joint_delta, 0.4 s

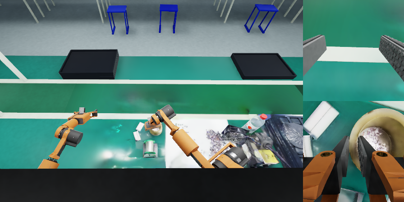R joints 130 -107 -121 -42 1 66 20, 480 7 41, 32 8 -94, 26 -96 1, 12. L joints -81 -88 104 -100 16 44 -21, 562 395 126, 75 0 -66, 1 -100 1, 72. Torso joints 56. Base. Camera 59 0 925, 59 0 -81, 0 -100 0

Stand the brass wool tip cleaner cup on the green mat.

R500500500500500500500519 B500500500
